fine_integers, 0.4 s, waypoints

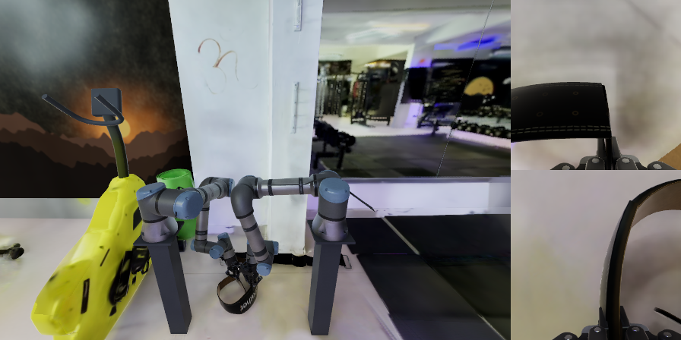R 137 -17 125, -29 4 -96, 48 87 -12, 13. L 249 86 69, -28 -30 -91, 57 -82 9, 7. Camera -740 -78 1212, 94 2 -34, 2 -100 -2
13681,-1740,12473,-7350,-27470,602,1252,24939,8581,6922,27569,8408,-5408,728

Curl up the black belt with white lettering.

16294,-575,12374,-5545,-27894,841,39,26699,8214,6690,27286,9071,-5326,10
